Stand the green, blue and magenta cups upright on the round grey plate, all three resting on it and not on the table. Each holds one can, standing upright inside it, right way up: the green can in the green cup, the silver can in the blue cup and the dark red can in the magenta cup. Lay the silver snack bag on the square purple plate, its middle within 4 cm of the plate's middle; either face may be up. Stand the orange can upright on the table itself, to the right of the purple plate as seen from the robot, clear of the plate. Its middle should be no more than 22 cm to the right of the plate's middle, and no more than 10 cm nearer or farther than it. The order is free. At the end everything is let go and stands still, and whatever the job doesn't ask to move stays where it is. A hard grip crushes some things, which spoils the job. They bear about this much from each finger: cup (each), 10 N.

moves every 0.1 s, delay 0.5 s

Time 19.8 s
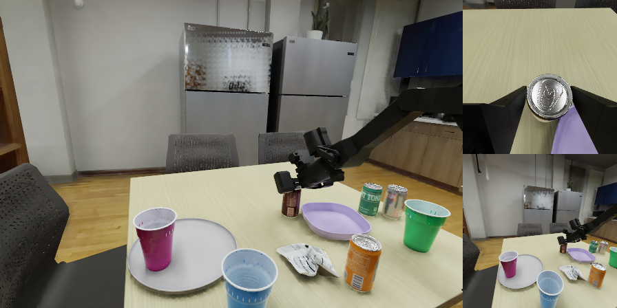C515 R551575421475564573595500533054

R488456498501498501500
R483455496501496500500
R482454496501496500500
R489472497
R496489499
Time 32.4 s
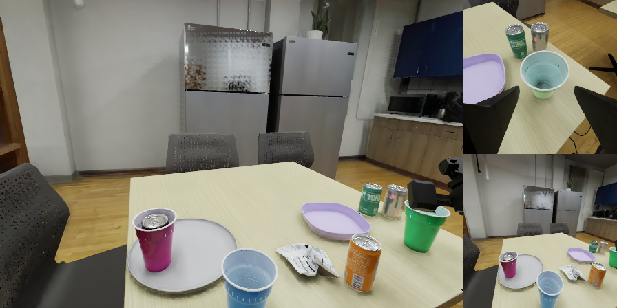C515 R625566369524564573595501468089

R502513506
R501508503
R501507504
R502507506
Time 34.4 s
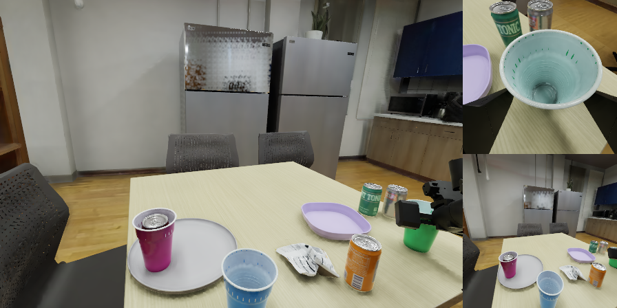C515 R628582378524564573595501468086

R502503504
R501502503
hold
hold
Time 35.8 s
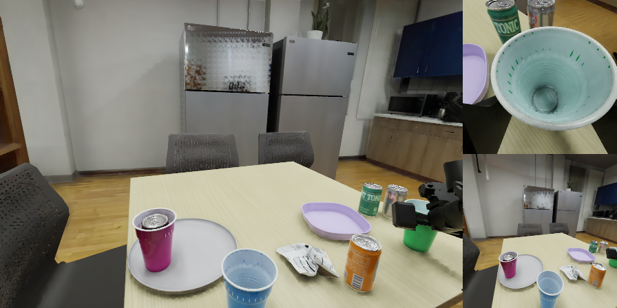C515 R629584380524564573595500468073

R495473504500498500500
R492473508500497500500
R488474512500496500500
R486477513500495500500
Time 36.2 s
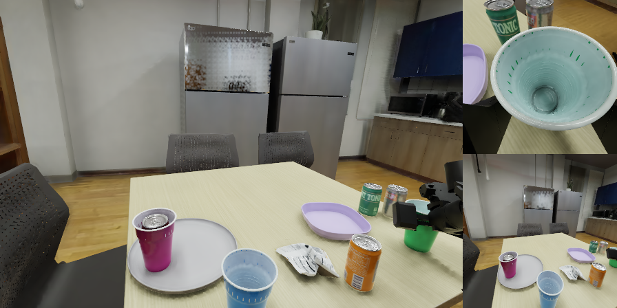C515 R629583380524564573595500468074

R491486508500497500500
R497495503
hold
hold
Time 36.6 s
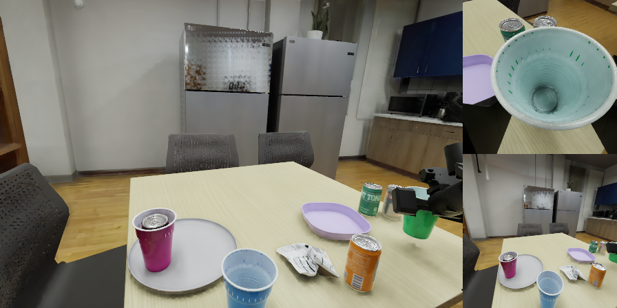C515 R626573382522564573596500471074

hold
R496499504500498500500
R482497515500493500500
R462495530500487500500
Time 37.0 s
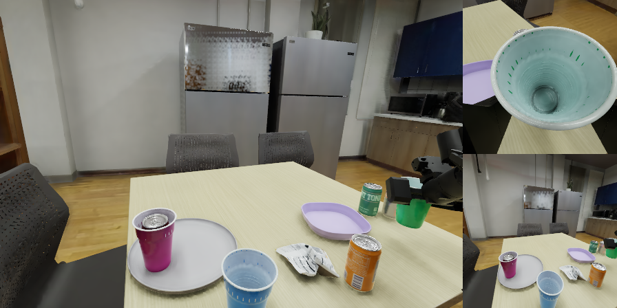C515 R623569385520564574597500474074

R441494541500480500500
R419495546500475500500
R399495546500470500500
R380497540500468500500
R365500528500466500500
R355504511501465500500
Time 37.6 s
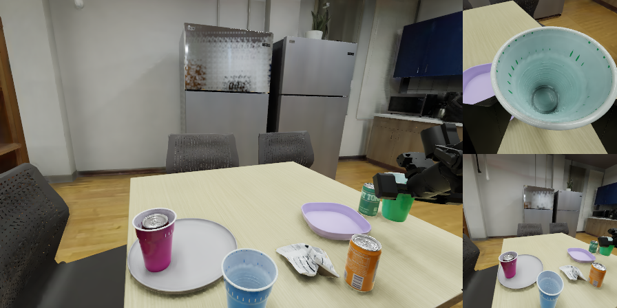C515 R614567393511564576599500486074

R352507492501464500500
R356509475500466500500
R367511461500469500500
R384511453500472500500
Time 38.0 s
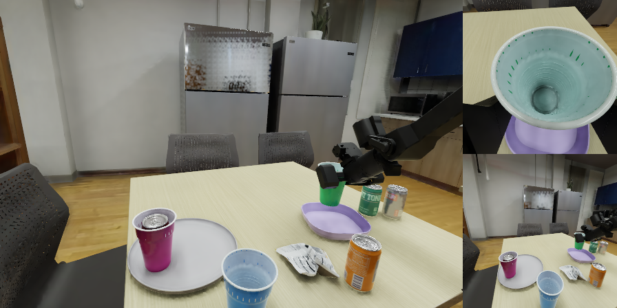C515 R572566410479565574596500527074

R407511453500477500500
R432509460500483500500
R461506474500490501500
R486502490500496500500
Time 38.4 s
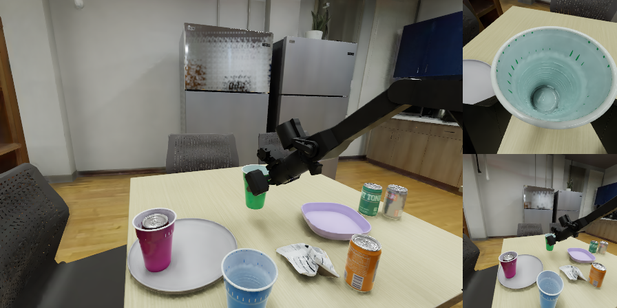C515 R514570405447564556573500569074

R498501499
hold
hold
hold
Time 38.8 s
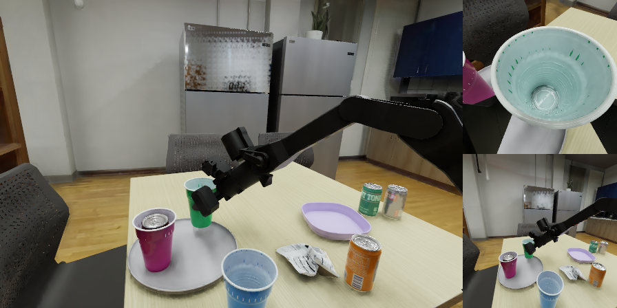C515 R480574388433564538550501587074

hold
R500501500
R500503500
R500505500
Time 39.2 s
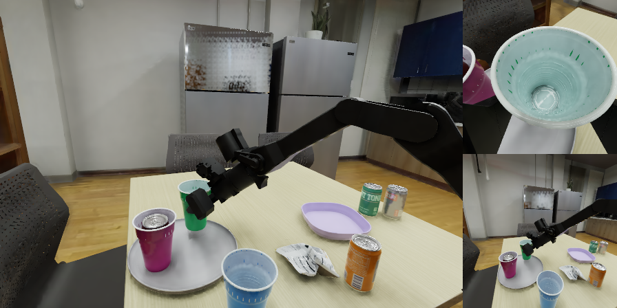C515 R478575387433564536548501588074

R500506500
R500505500
R501505500
R501506499
R500505500
R500506500
R500505500
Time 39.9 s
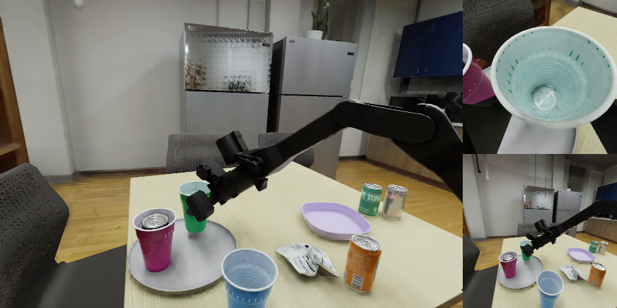C515 R478576387433564536548501588074

R500505499
R500505499
R501506500
R501505500
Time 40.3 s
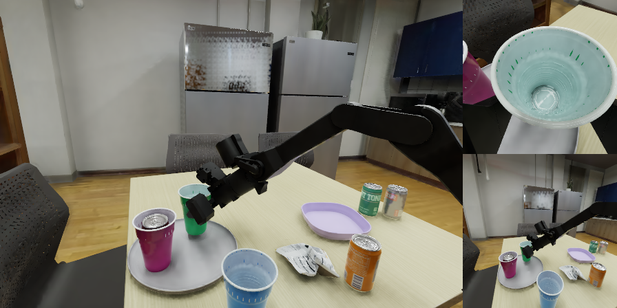C515 R478578387433564536548501588074

R501505500
R500506499
R500503500
hold
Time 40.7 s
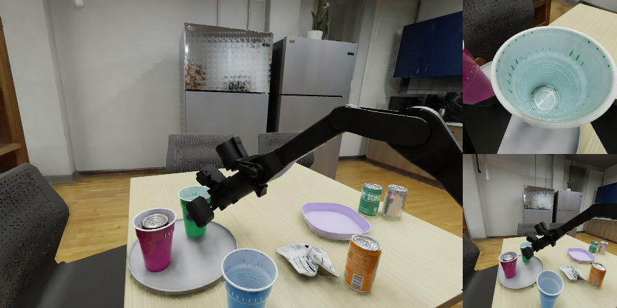C515 R478580387432564536548500588074

hold
hold
R500501500501500500513
R500501499500500500513
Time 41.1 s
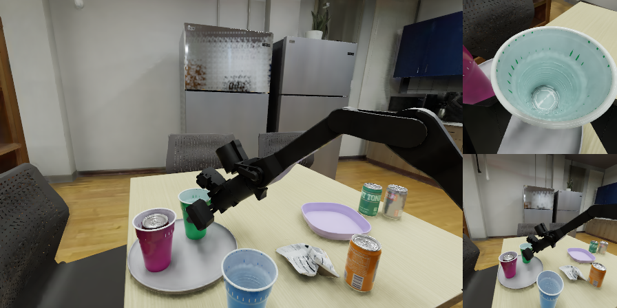C515 R478581387432564536548500588074

R500501500500500500507
hold
hold
hold
hold
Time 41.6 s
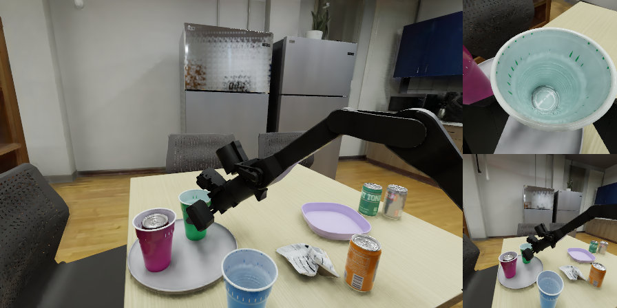C515 R478582387432564537548500588088

R508493496
R515487492
R519483489
R520482489
R518482487
R517482487
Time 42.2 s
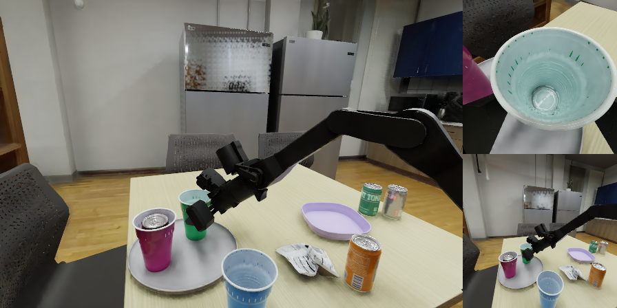C515 R479582386432564536548500588085

R510489492
R504496497
hold
hold
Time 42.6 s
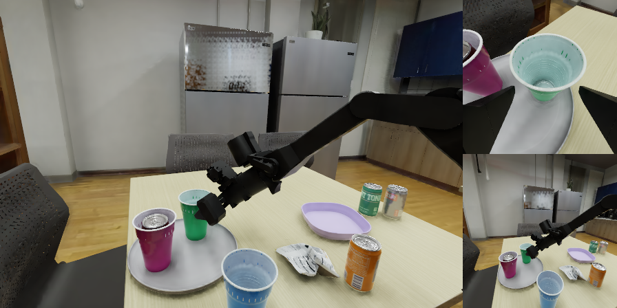C515 R487574382433564537548500588085

hold
hold
R500498496
R502494486
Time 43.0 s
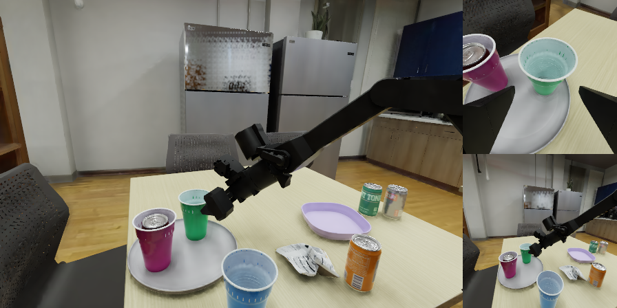C515 R489571380432564537548500588085

R505488473500499499500
R509484460
R515483450499498500500
R521484443
R526487439500498500500
R531491438500498500500
R536497440500498500500
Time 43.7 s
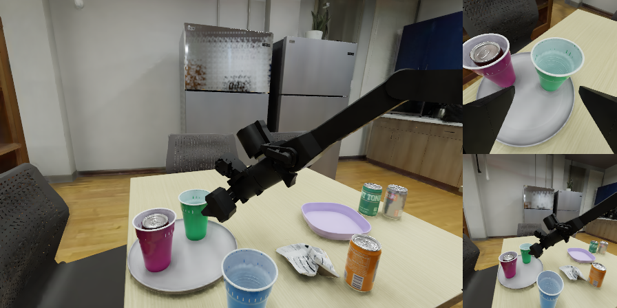C515 R491566370432564536546499589085

R538503445499498500500
R538508451
R535510460500498500500
R529512468
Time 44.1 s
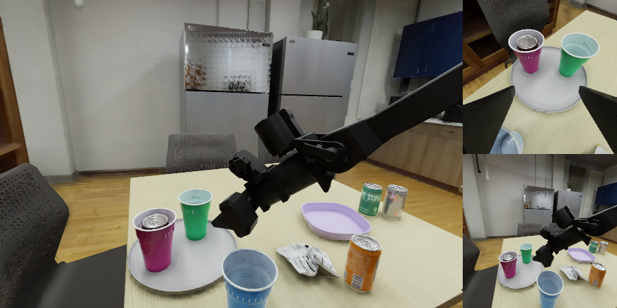C515 R499560349431564534544500590085

R522510478
R514507487
R506503496
hold
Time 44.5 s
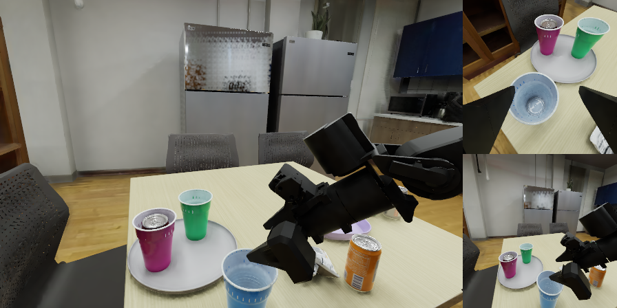C515 R515562326430564532541500591085

hold
hold
hold
R498505501
